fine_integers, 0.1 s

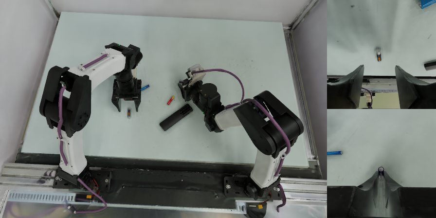R 394 -41 40, 80 54 -26, 55 -83 -5, 9. L 278 166 41, -20 -1 -98, 6 -100 0, 61. Camera -27 21 821, 36 1 -93, 5 -100 1
39424,-4085,4040,-21424,-5942,-16170,939,27754,16645,4133,31212,1018,-3206,6089

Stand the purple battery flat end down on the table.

39749,-3954,4863,-20609,-6301,-17360,0,27748,16668,4161,31219,994,-3200,6178
